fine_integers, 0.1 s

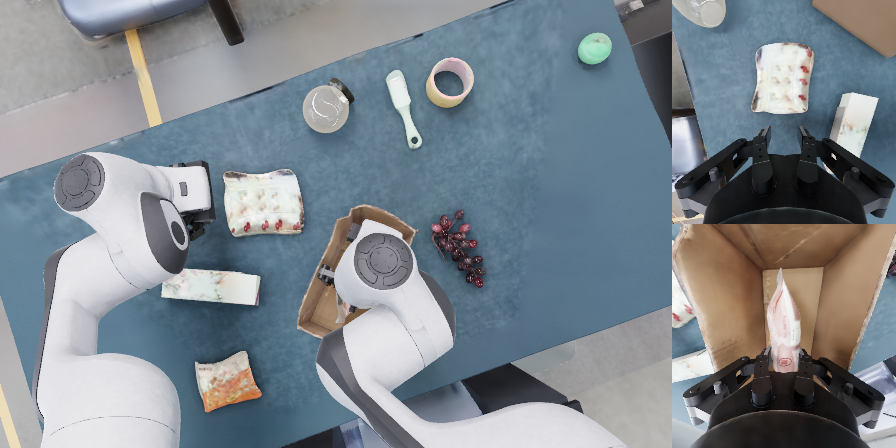R 416 35 100, -14 12 -98, -63 -78 -1, 37. L 646 254 101, -2 -15 -99, -99 15 0, 42. Camera 483 48 952, 7 -3 -100, -30 -95 0
41559,3544,10016,-28847,10226,2706,3734,64590,25449,10129,19706,-22896,1531,4209

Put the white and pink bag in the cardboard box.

41418,3475,10131,-28826,10230,2742,3717,64426,25436,10158,19701,-22881,1526,4223
